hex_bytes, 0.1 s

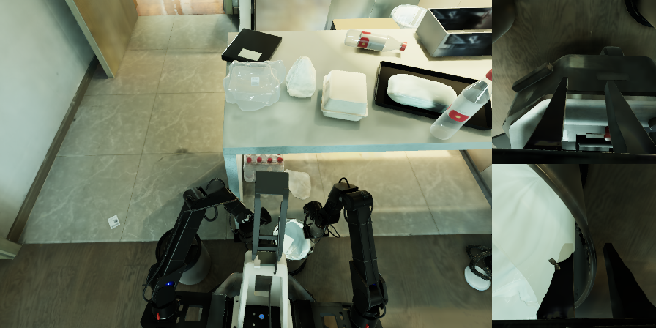R 292 1198 365, 1 100 0, 99 -1 11, 19. L -11 1108 320, 0 100 0, 100 0 -2, 25. Camera 1477, -1 84 54, 100 1 0

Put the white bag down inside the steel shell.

80A81674F80280B800CC48258E88137F180379FC24
